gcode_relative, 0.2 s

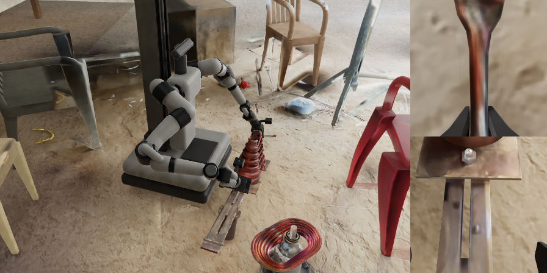R 399 -253 251, 1 63 -77, 100 0 1, 88. L 378 485 45, 51 4 -86, 8 -100 0, 13. Base. Camera 673 -1472 1372, -27 78 -56, 94 33 0

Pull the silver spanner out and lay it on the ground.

T1 G91 G1 X-0.6 Y-0.7 Z-1.1 A0.0 B0.0 C0.0 S89.6
T2 G91 G1 X-1.0 Y3.2 Z-11.0 A0.5 B0.1 C0.4 S0.0
